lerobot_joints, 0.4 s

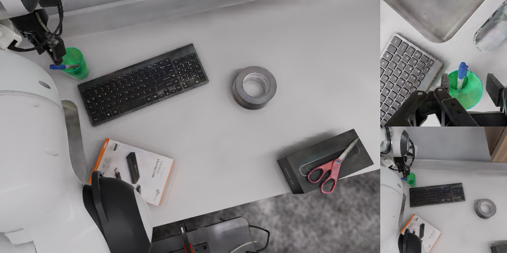R joints 0 44 8 -57 4 95 55, 724 102 150, -14 15 -98, 76 65 0, 49. Camera 294 -150 758, 25 -7 -97, -26 -97 0
{"j1.pos": 0.4, "j2.pos": 43.8, "j3.pos": 7.6, "j4.pos": -57.4, "j5.pos": 3.6, "j6.pos": 95.0, "j7.pos": 55.3, "grip.pos": 60}

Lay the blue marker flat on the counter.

{"j1.pos": 0.5, "j2.pos": 44.7, "j3.pos": 7.6, "j4.pos": -56.7, "j5.pos": 4.0, "j6.pos": 95.0, "j7.pos": 55.7, "grip.pos": 60}
